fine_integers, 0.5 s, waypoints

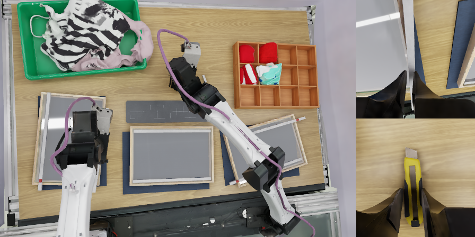R 516 43 21, 66 3 -75, 0 -100 -4, 28. L 247 304 48, 8 -7 -99, -13 -99 6, 9. Camera 304 199 864, 7 -18 -98, -2 -98 18
51617,4290,2062,-29092,251,-10909,2779,24695,30447,4780,30646,-1930,1364,861

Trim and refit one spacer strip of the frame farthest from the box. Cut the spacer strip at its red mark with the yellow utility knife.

52776,3862,1955,-29043,630,-11820,4154,26266,31913,5823,31204,-1344,2755,0
